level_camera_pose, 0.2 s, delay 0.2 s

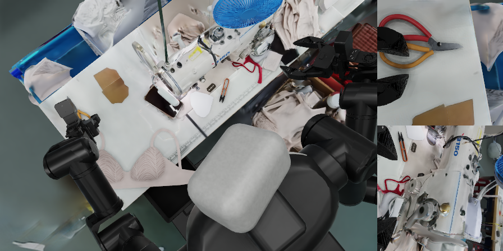R 325 883 397, -70 57 43, 51 -1 86, 92. L -385 1052 208, -23 85 47, 89 0 45, 30. Camera 1075, 0 99 17, 100 0 0
R581721349430557543551499586092 L404763302477585547589500545030

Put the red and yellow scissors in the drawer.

L404766302477586547590500544030
